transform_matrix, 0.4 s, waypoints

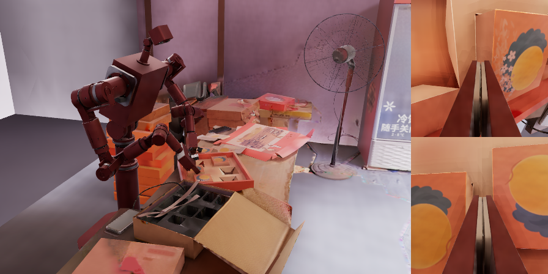R 377 -143 70, 47 35 -81, 49 -87 -9, 0. L 320 -46 65, 27 -46 -85, 41 -74 53, 0. Camera 977 -1679 846, -32 88 -34, 94 34 0
right matrix: 0.733 0.492 0.470 0.377 0.359 -0.866 0.349 -0.143 0.578 -0.087 -0.811 0.070; gripper: 0.000
left matrix: 0.873 0.409 0.266 0.320 0.488 -0.743 -0.458 -0.046 0.011 0.529 -0.848 0.065; gripper: 0.000

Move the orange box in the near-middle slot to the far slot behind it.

right matrix: 0.731 0.499 0.464 0.377 0.366 -0.862 0.350 -0.143 0.575 -0.086 -0.814 0.065
left matrix: 0.873 0.409 0.264 0.320 0.487 -0.743 -0.459 -0.045 0.009 0.530 -0.848 0.060
